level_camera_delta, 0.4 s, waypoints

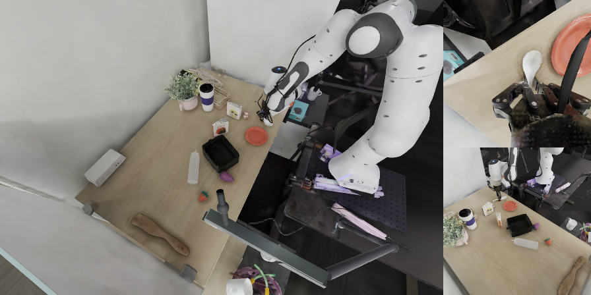R 261 872 759, -1 100 0, -84 -1 -55, 21. Camera 887, 0 85 53, 100 0 0

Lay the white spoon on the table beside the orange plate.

R500499499500499500517
